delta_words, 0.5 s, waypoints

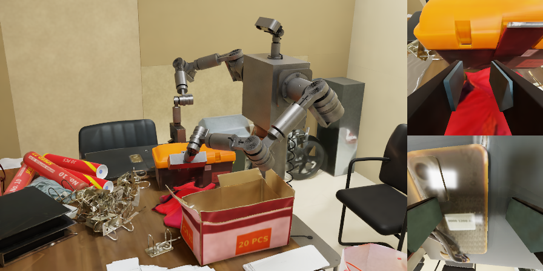R -133 875 2134, 3 100 -5, -33 6 94, 81. L -88 780 1735, -18 62 77, 97 0 22, 33. Camera 934, 0 34 94, 100 0 0

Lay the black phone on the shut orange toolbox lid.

R left 4 down 7 away 3 tipaway 0 open 1 L right 0 tipaway 0 open 1
